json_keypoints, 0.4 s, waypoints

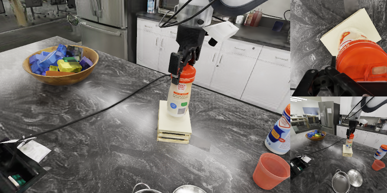R 564 59 216, 0 1 -100, 8 100 0, 77. Camera 387 559 517, 42 -68 -59, -83 -56 5
{"arm": {"points": [563.8, 58.3, 336.1, 559.7, 10.7, 215.8, 567.9, 107.1, 216.3]}}

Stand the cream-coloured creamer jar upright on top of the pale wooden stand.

{"arm": {"points": [565.7, 59.7, 334.9, 563.8, 31.9, 214.8, 569.1, 88.8, 215.1]}}
